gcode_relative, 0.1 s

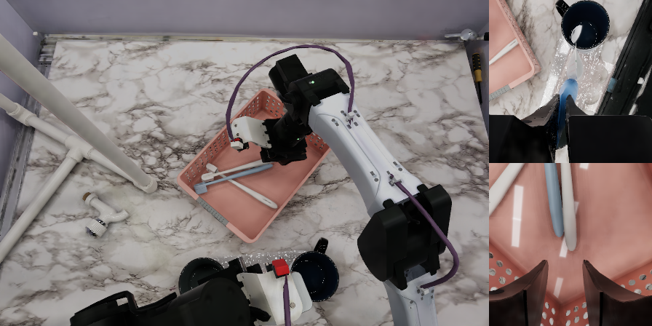R 426 -70 53, -12 39 -91, 97 25 -2, 37. L 148 -9 219, 32 -66 -68, -92 -39 -6, 7. Camera 148 0 756, 34 1 -94, 2 -100 0

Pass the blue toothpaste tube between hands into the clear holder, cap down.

T1 G91 G1 X0.0 Y0.0 Z0.0 A0.0 B0.0 C0.0 S37.4
T2 G91 G1 X0.7 Y-1.1 Z-2.4 A-0.2 B-0.4 C0.0 S0.0
